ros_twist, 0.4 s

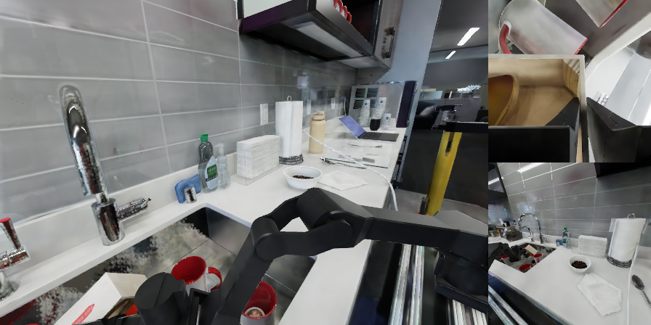R 467 493 -29, 75 65 -11, -36 54 76, 3. Camera 99 451 349, 65 -69 -31, -74 -68 -4

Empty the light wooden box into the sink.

twist: {linear: {x: 0.011, y: 0.008, z: -0.001}, angular: {x: -0.16, y: -0.32, z: 0.18}}
gripper: {position: 0.000}
